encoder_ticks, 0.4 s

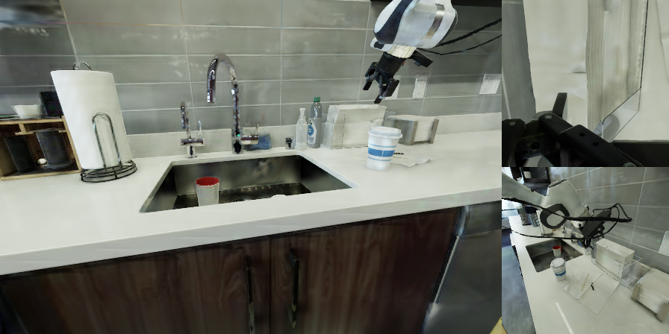R joints 2 10 -28 -114 20 156 -110, 656 -298 223, 53 -18 -83, -78 28 -56, 88. Camera 117 520 231, 85 -42 -32, -46 -89 -4
2075,2159,1733,756,2270,3826,795,88

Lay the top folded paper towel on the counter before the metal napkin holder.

2052,2183,1751,783,2315,3840,740,88
